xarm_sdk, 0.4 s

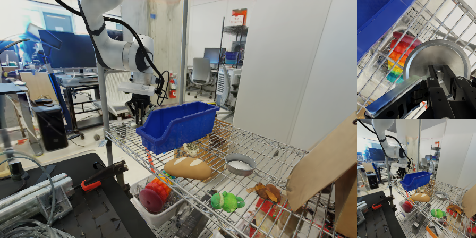R 534 434 63, -8 3 -100, -73 68 8, 17. Camera 226 -239 352, 58 74 -35, 80 -60 4
arm.set_servo_cartesian([533.7, 433.8, 62.9, 175.4, -1.6, -133.0])
arm.set_gripper_position(163)

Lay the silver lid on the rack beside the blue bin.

arm.set_servo_cartesian([545.0, 444.1, 25.3, 175.1, 0.7, -129.8])
arm.set_gripper_position(0)
